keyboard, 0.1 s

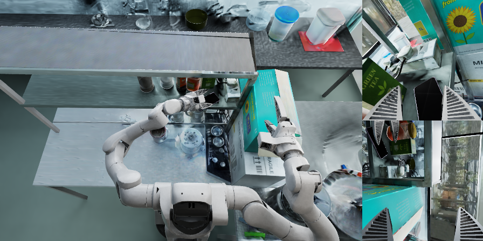R 385 776 451, 3 33 94, 2 -94 33, 119. L 163 1042 691, 69 50 52, 26 50 -83, 75. Camera 1115, 0 89 46, 100 -1 0

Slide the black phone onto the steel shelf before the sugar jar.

L> d3 f2 w2 x41
